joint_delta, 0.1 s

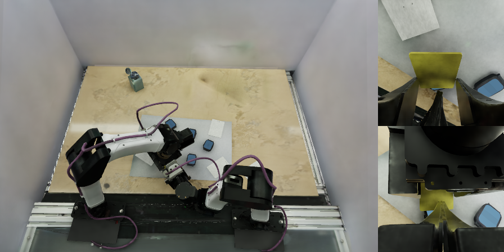R joints 82 106 26 65 47 0, 174 41 59, 81 55 -20, 58 -79 19, 0. L joints -55 102 70 -60 -20 -97, 198 63 55, 24 22 -95, 67 -74 0, 53. Camera -156 -34 966, 50 1 -86, 6 -100 2

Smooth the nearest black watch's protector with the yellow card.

R503517486519513503500 L498495500494482497460
